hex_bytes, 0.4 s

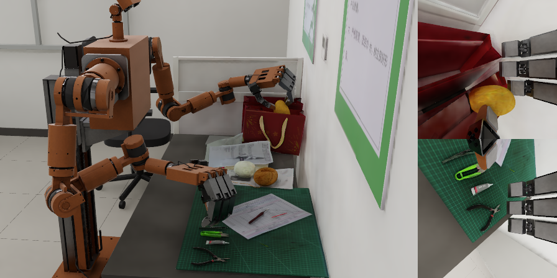R 11 761 1405, 0 100 -1, -4 1 100, 54, tips -134 -49 135, -154 -111 132, -132 -141 130, -108 -166 117. L 331 645 2243, 26 95 19, 90 -31 30, 38, tips -131 60 129, -143 114 123, -106 130 125, -83 155 114. Camera 866, 0 34 94, 100 0 0

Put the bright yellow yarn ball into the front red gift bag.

80080080080080080088A8008008008008008008008008008008008007E47BD8AB7E37F2819B10800800800800800800800800800800800800
